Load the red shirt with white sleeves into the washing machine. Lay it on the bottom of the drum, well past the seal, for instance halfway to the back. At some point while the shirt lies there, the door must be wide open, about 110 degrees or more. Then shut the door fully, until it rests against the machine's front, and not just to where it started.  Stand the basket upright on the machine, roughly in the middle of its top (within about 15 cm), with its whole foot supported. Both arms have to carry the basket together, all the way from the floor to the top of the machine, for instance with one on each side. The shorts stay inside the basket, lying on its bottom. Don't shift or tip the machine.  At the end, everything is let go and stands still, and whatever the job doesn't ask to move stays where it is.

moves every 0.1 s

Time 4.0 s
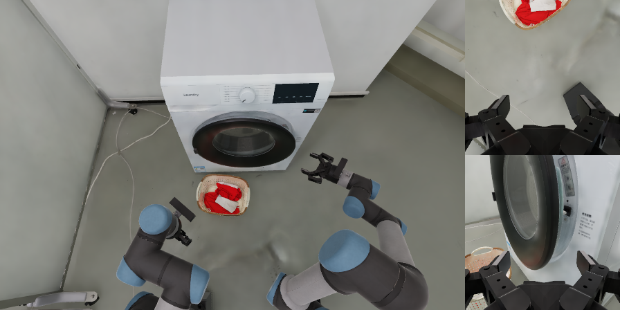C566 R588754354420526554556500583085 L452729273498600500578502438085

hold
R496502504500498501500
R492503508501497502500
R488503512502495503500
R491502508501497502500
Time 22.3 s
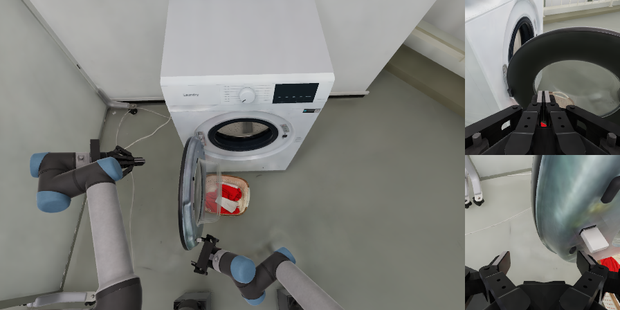C566 R465766258434572522532500595085 L420701332583550525529500404001

R488499501500501500500
R483499501
R483500501
R483500501
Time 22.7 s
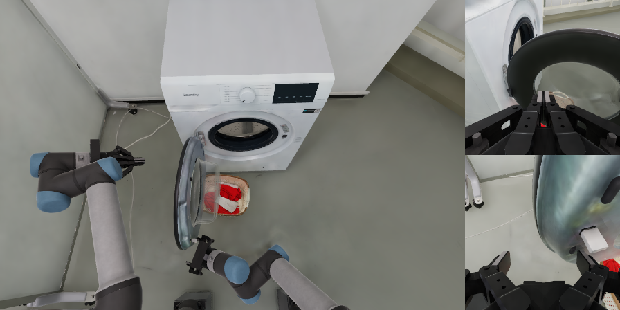C566 R460766258435572522532500595085 L420701332583550525529500404001

R484500501
R483499501
R488499500
R488499501
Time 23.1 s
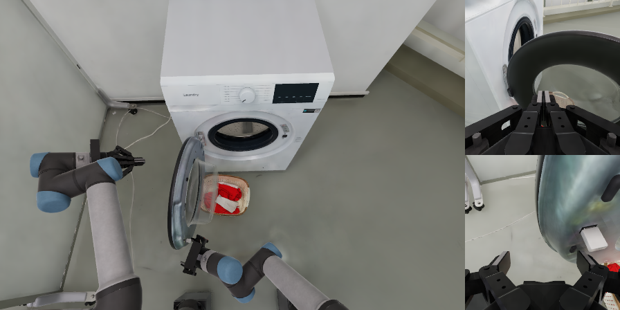C566 R455766258435572522532500595085 L420701332583550525529500404001

R488499502
R483499503
R483500503500501501500
R483500502
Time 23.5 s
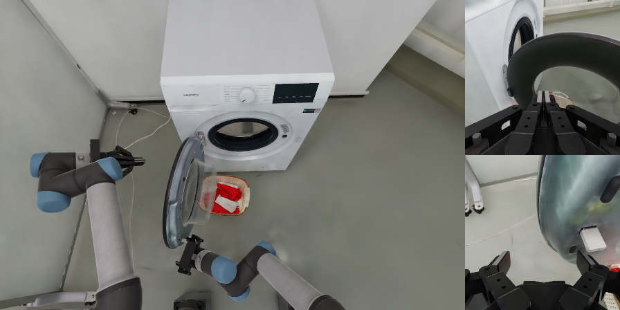C566 R449766258434572523533500594085 L420701332583550525529500404001

R484500502
R484499502
R489500502
R488500503
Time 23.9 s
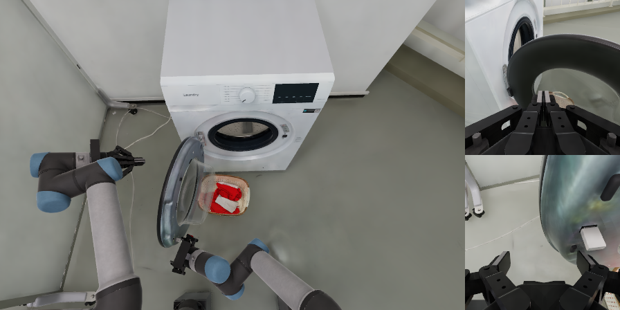C566 R444766258434572523533500594085 L420701332583550525529500404001

R487500503
R483500504
R484500504
R484500504
